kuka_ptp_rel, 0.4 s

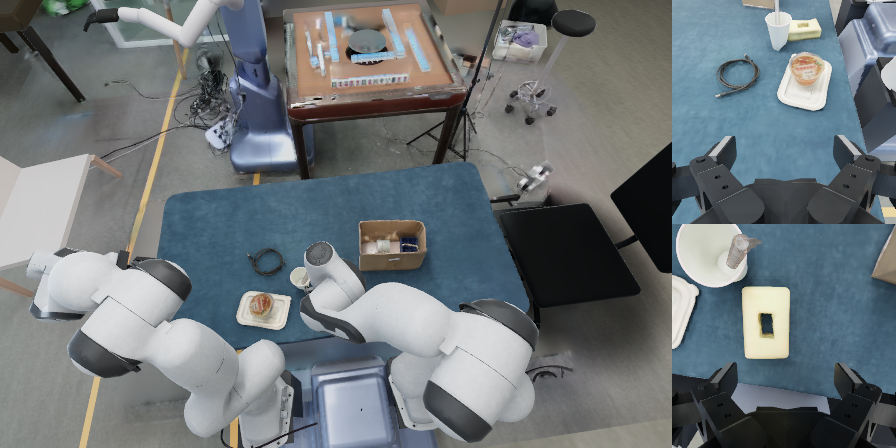R joints 17 -20 31 -160 12 142 -20, 267 8 158, 3 -3 -100, 19 -98 4, 85. L joints 35 13 20 -116 -29 88 109, 340 527 221, 1 -71 -71, -100 -3 1, 85. Camera -101 -3 1233, 50 -3 -86, -11 -99 -3

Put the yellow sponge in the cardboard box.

R: PTP_REL {A1 -0.20, A2 1.87, A3 1.40, A4 -0.63, A5 -0.21, A6 2.61, A7 1.21}
R: GRIP(85.0)
L: GRIP(85.0)
